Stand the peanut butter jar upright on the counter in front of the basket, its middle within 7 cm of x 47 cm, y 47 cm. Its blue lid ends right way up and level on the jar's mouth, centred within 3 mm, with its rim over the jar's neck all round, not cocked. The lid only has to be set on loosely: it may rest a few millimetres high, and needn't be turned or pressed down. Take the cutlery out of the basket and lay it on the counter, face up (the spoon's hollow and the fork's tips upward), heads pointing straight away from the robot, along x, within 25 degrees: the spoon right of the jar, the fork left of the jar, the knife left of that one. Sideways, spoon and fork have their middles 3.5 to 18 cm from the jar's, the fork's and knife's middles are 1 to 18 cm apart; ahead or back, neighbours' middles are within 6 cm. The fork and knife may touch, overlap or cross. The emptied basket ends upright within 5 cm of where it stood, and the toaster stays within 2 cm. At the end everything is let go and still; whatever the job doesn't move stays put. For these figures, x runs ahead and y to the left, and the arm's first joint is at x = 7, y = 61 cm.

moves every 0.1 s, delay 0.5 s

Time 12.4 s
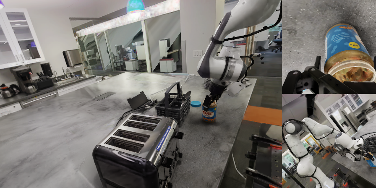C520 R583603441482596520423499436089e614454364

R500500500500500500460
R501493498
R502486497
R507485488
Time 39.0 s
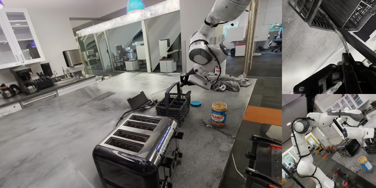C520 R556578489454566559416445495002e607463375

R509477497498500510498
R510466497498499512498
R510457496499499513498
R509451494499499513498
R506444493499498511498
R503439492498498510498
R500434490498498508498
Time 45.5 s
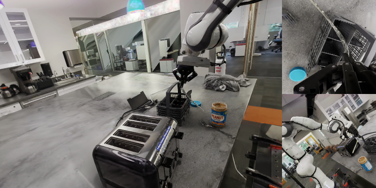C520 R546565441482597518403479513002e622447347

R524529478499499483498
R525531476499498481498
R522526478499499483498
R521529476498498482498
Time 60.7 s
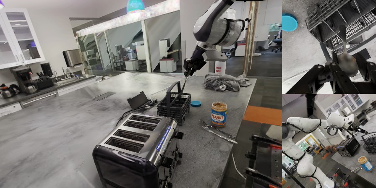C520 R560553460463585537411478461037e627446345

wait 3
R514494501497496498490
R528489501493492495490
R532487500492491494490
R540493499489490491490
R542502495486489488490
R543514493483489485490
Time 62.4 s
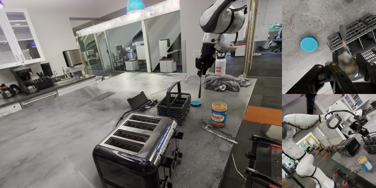C520 R581558460479597508415486449037e628447350

R530528501485494485490
R526522500487495487490
R527525502486495486490
R530528502485494485490
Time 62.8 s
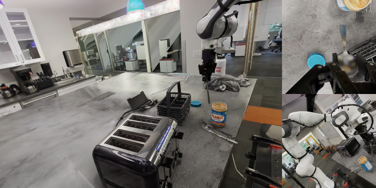C520 R588567460492600494417490445037e623450360

R526522502488495488490
R528525502487494487490
R531527501485494485490
R526520501487495487490
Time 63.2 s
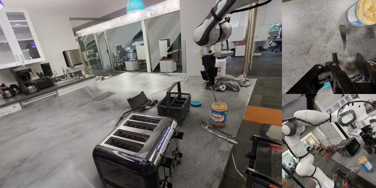C520 R594575460505598482419494442037e619455369

R526525503487495487490
R527529504486494486490
R524525503488495488490
R514530507491497491490
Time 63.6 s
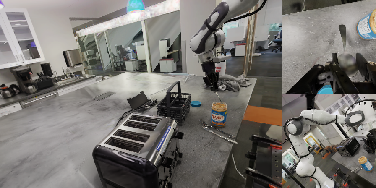C520 R601584460519594471421497439037e615461377

R505534510494498494490
R502523509496499496490
R498523511497499497490
R494523512497499498490
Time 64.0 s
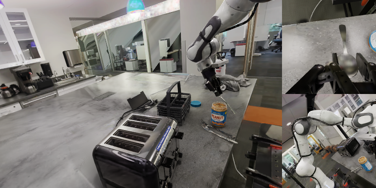C520 R608592460532587462424499435037e611470386

R494518510497500498490
R494520508497500498490
R495519506
R496517505
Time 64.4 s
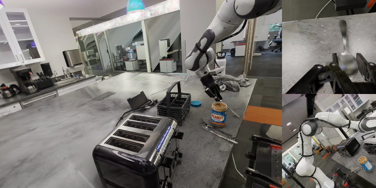C520 R609603462537583458425500433038e607479393

R496515503
R497510502
R497508501
R497507500
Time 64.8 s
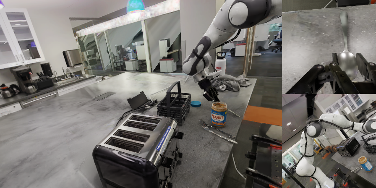C520 R607609465538582458426500432037e605485396

R497507500
R497508499499503501490
R497508499499503501490
R497506499499503501490
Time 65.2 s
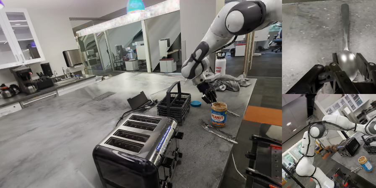C520 R606614467540582458427500431037e604490399

R497504499499503501490
R497503499499503501490
R498502498499503501490
R498501498499503501490
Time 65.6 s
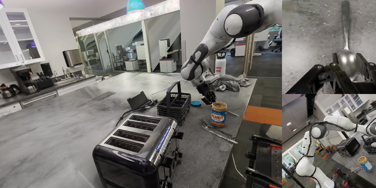C520 R606616467540582458427500431037e603492399

R498500498499503501490
R498500498499503501490
R499500498499503501490
R500499498
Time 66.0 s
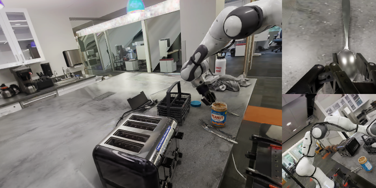C520 R606617467540581458428500431037e603493400

R500499498
R500499498
hold
hold
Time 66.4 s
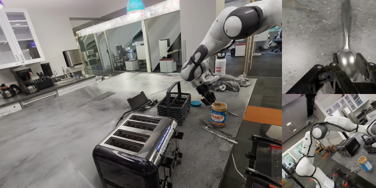C520 R605618467539582458427499432037e604493400

hold
hold
hold
R501499500500500499514
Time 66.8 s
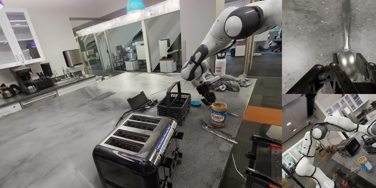C520 R605618467538582456426499433037e604494401

R501499500500500499513
R500499501500500499513
R500499501501499500506
R495488507
R490478512
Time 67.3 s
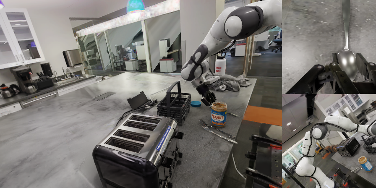C520 R605618467538582456425499433037e604494401

R486458516501496502500
R484442518502493505500
R482452521504487510511
R482467523505482514512
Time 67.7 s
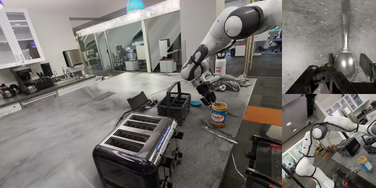C520 R605617467538582456425499434050e604493400

R483490522505479515518
R484509522506478516509
R486518519506477516513
R488518517506477517505
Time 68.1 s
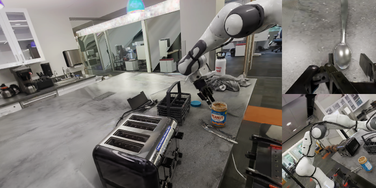C520 R601608472537583459427499432052e604492400

R489513515507476516508
R489507514507476516500
R488502512508476516506
R488499510508476516500
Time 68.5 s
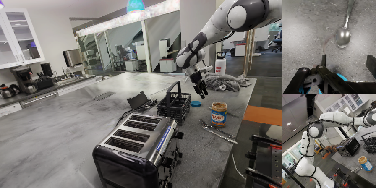C520 R594603480531590470440494420071e605488398

R492497504506481512500
R494496501505483511500
R493496501505483511500
R492497501505484511500
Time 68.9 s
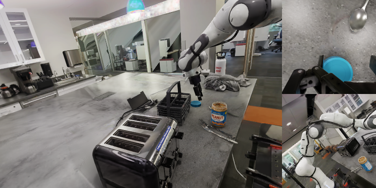C520 R589608487522596481459492409080e608487398

R495497499504487508500
R495496498504488508506
R494496499505488509506
R492496500505487510500
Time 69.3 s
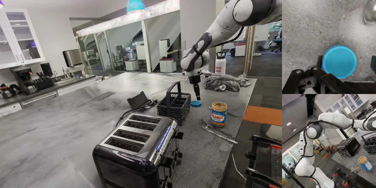C520 R586609491514599490476493403083e611485398

R493495499505487509500
R496495497504489507500
R498495495503492505500
R499495494502495504500
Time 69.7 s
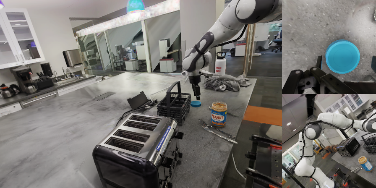C520 R585609493508600494487495401087e613484398

R499495494502496503500
R499495494502496503500
R500496493501497502500
R501498492
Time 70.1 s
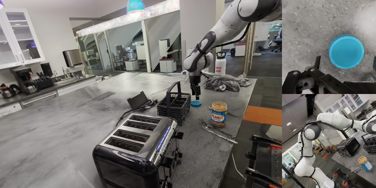C520 R583609495502600498496498400089e615483399

R501500494
R501502497
R500502499
R500502501
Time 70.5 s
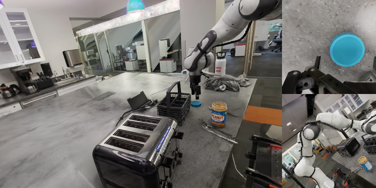C520 R582608495500600500499500400089e616482398

R499501502
R499501502
R499501503
R499501503
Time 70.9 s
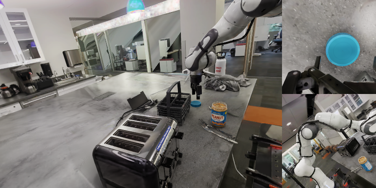C520 R583608493499600500500500400089e616480397

R499501503
R499501503
R499501503
R499501503
R499501502
R500501502
R500502502
R500502501
R500502501
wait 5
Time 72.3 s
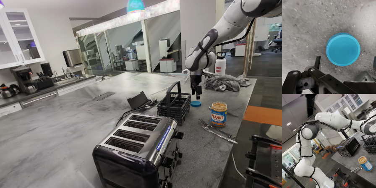C520 R582608493499600500500500400089e616480397

R500512499
R500524498
R500532498
R500535500
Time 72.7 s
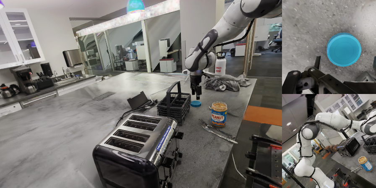C520 R582608493499600500500500400089e616481397

R500530503
R500523504
R500512505
R500505505
R501500505
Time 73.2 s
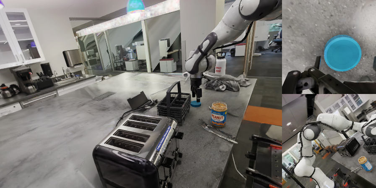C520 R583614492499600498500498400089e616483399

R501499504
R501499503
R501500502
R501500502501500499460
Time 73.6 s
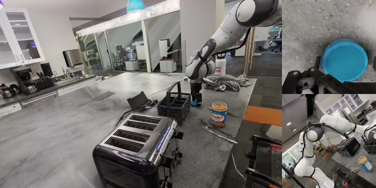C520 R582621492499600498500498400089e615488401

R501501501501500499460
R501501500501500499460
R500501500501499499460
R500501499500499499460
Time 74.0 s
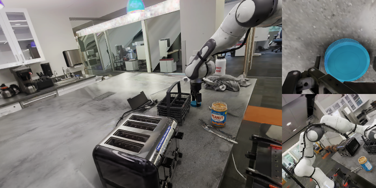C520 R582621492499600499500499400089e615488401

R500501499500500500460
R500494499500500500460
R500486499
R501466489500502500490
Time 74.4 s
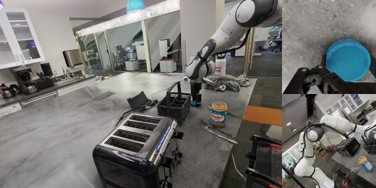C520 R582621493499600499500499400072e615488401

R503446480500504499490
R506439457499507499490
R509438435498509499490
R511455439497507499490
R512464439497507499490
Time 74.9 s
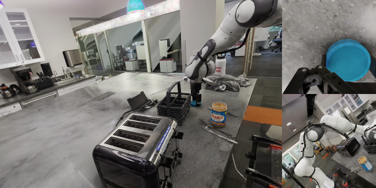C520 R582620493499600500500500400072e615487401

R512470442497507500490
R511471442498508500490
R508476453499507500490
R508474452499508500490
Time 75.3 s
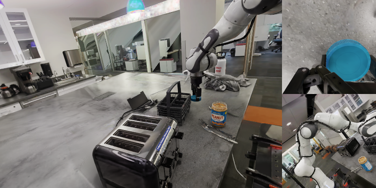C520 R582607488499600502495502400072e616477394

R508474450499508501490
R508472446500509501490
R507476455500508501490
R508476452500509501490
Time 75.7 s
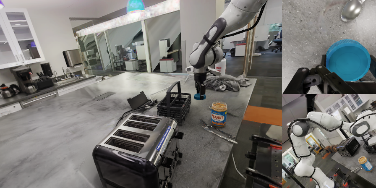C520 R584599475500600499490500401072e618466384

R509477450500511501490
R510477445500512501490
R508480454501510501490
R509482452501512501490
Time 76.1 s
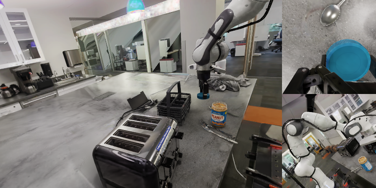C520 R585594464501600499483499401072e620459376

R509484451501513501490
R510486450501514501490
R509486454501513501490
R507488465501510501490
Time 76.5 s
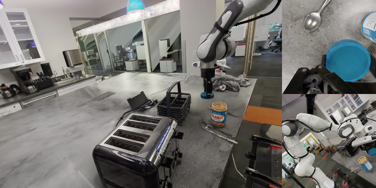C520 R587589453501600498475499403072e622453366

R506494471501508501490
R505499475501507501490
R504503476500507501490
R503504478500506501490
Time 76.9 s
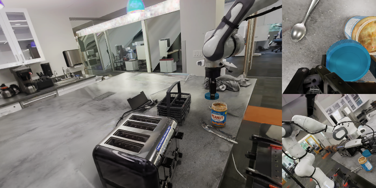C520 R589586442500600499464499407072e624449357

R502503480500505501490
R502501482501505501490
R502500483501505501490
R502500483501505501490
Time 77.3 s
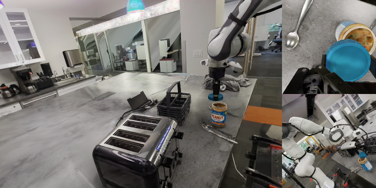C520 R590586436500600499457500410072e626447351

R501499484500504501490
R501497486500503501490
R500496489
R500495490
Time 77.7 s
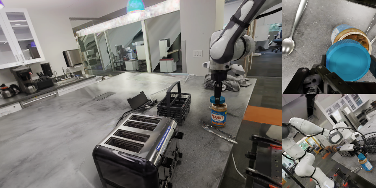C520 R591588433500600499454499411072e626447350

R500495491
R500495491
R500495492
R500496494
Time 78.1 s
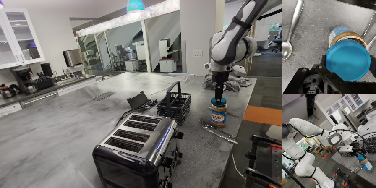C520 R592589431500600499451499413072e626447349

R500498497
hold
hold
R501501502
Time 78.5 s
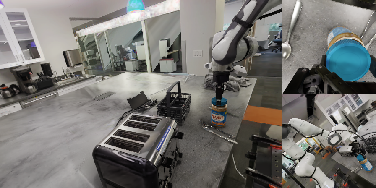C520 R592589429499600499450499413072e627447348

R500501502
R500501502
R500501502
R500501502
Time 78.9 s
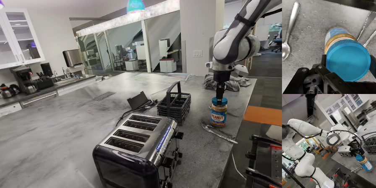C520 R591588428499600500450499413072e627446346

R500501502
R500501502
R500501502
hold
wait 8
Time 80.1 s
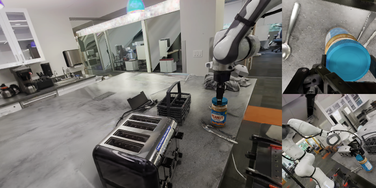C520 R592588428499600500450499414072e627446346

hold
R501500498
R501501498
R501503498
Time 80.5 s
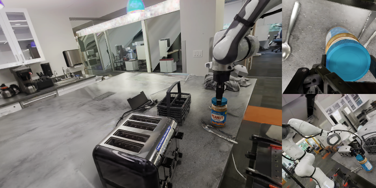C520 R591588428499600500450499414072e627446347

R501505498
R501508498
R501510498
R500511499
R500511500
R500512501
R500512500
R500512500
R500512500
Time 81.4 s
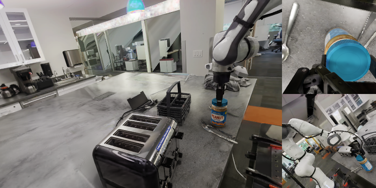C520 R592590428499600499450498414072e627447348

R500500500500500500490
hold
hold
hold
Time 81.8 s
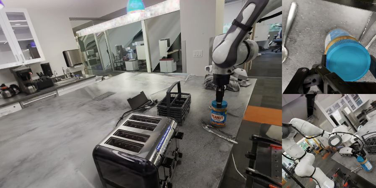C520 R591593428499600499450498414072e626447350

hold
R500500500500500500517
R500500500500500500517
R500500500500500500517
R500500500500500500510
R500484500
R500469500
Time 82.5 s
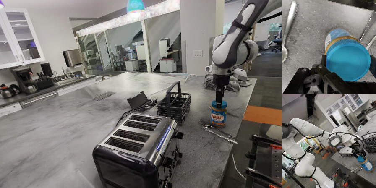C520 R591593428499600499450499414072e626447351

R500448499
R501431498
R501443496
R502462494
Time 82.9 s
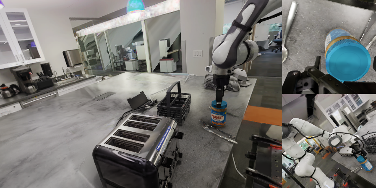C520 R591593428499600499450499414089e626447350

R502482492
R502495492
R501500492
R501500492
